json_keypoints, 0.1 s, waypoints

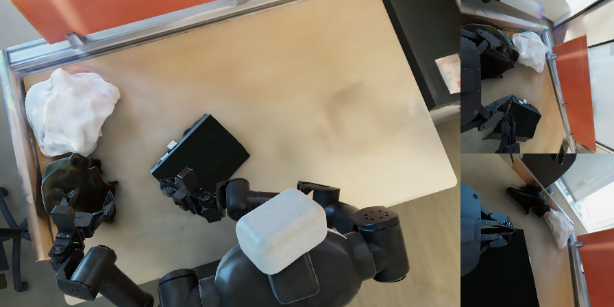R 360 260 92, 58 54 -61, 45 -83 -31, 9. L 376 450 243, 76 -30 -58, -37 -93 -1, 92. Camera 131 88 1397, 20 -6 -98, -29 -96 0
{"right": {"points": [290.7, 195.0, 165.2, 353.2, 272.2, 96.3, 366.3, 248.0, 87.3]}, "left": {"points": [285.0, 485.0, 312.6, 355.1, 397.4, 242.2, 396.6, 501.8, 243.2]}}

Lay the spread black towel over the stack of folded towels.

{"right": {"points": [286.6, 196.4, 140.8, 350.4, 269.8, 69.9, 359.6, 253.2, 63.7]}}
